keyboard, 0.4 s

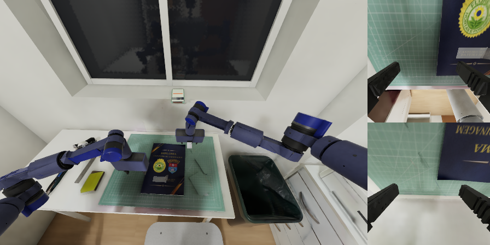R 33 622 473, 1 95 31, -100 0 3, 82. L -243 625 286, 0 100 -1, 100 0 -4, 82. Base. Camera 713, 0 69 72, 100 0 0

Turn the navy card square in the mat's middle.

esc
